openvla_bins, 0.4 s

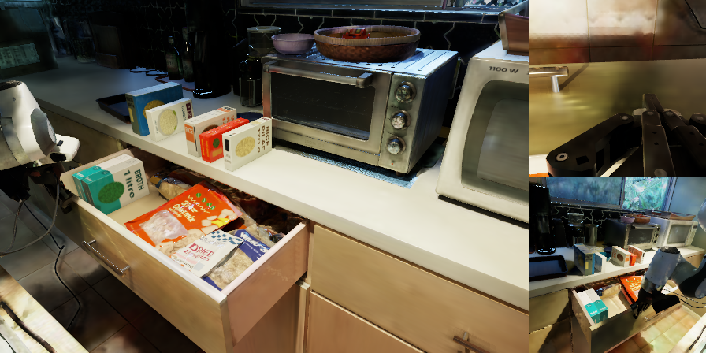R -519 84 912, 1 77 64, -78 -40 49, 1. Camera 673, -3 -87 -49

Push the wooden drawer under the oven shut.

154 112 156 146 132 126 3
